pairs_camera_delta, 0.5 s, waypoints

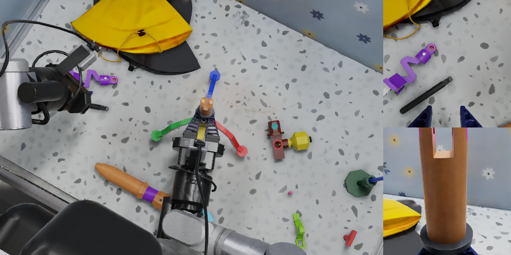R 34 -43 1190, 15 -97 20, 99 15 -2, 22. L -239 -89 1118, 29 -13 95, 71 69 -12, 27. Camera 1317, 0 -18 -98

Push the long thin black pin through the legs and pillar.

R: position x=-2 y=+3 z=+25 rotation rx=+0.9 ry=+1.0 rz=-0.9 grip=-22 | L: grip=+1
